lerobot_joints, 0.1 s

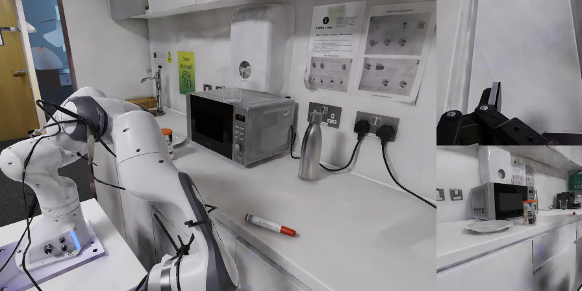R joints -61 52 -21 -99 66 71 -60, 299 -402 -93, 69 70 -18, 25 1 97, 88. Camera -81 -937 483, 58 74 -35, 78 -62 0
{"j1.pos": -61.3, "j2.pos": 52.0, "j3.pos": -21.3, "j4.pos": -99.0, "j5.pos": 66.0, "j6.pos": 70.9, "j7.pos": -59.8, "grip.pos": 100}

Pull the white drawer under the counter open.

{"j1.pos": -62.6, "j2.pos": 53.9, "j3.pos": -20.3, "j4.pos": -95.5, "j5.pos": 66.7, "j6.pos": 68.8, "j7.pos": -59.8, "grip.pos": 100}
